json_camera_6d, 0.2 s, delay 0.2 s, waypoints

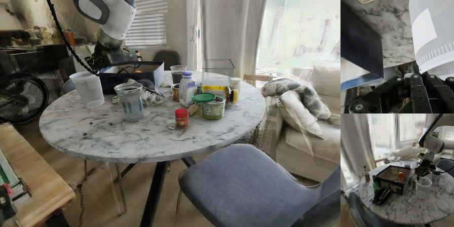R -327 -181 733, -56 52 64, -57 32 -76, 5. Camera 289, -5 -90 -44
{"arm": {"position": [-0.327, -0.181, 0.733], "rotation": [0.598, 0.793, -0.116, -0.571, 0.320, -0.756], "gripper": 0.005}}

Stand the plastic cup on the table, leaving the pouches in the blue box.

{"arm": {"position": [-0.328, -0.174, 0.737], "rotation": [0.564, 0.815, -0.132, -0.594, 0.290, -0.750], "gripper": 0.000}}
